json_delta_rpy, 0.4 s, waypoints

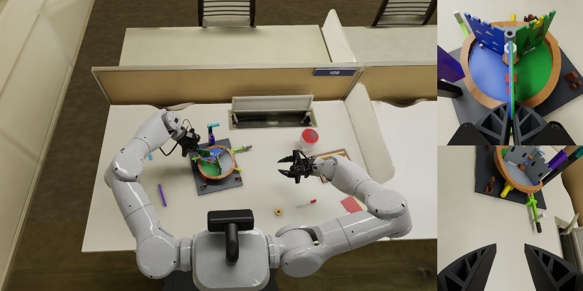R 406 -278 132, 34 68 -65, 85 8 53, 34. L 496 109 121, -12 -48 -87, -97 25 0, 4. Camera -106 45 1272, 48 -3 -87, -4 -100 1

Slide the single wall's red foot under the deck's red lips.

{"right": {"position": {"x": -48.1, "y": -102.9, "z": -26.5}, "rotation": {"roll": -6.2, "pitch": 18.3, "yaw": 2.8}, "grip": 0.35}, "left": {"position": {"x": -1.3, "y": -3.7, "z": -10.0}, "rotation": {"roll": 0.1, "pitch": 0.1, "yaw": -0.2}, "grip": 0.00}}
